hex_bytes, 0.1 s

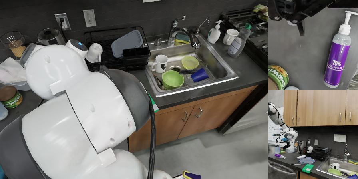R -399 669 460, -59 79 -15, 49 20 -85, 89. Camera 927, 1 79 61, 100 -1 0

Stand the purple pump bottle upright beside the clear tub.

8198258517F57B9867001
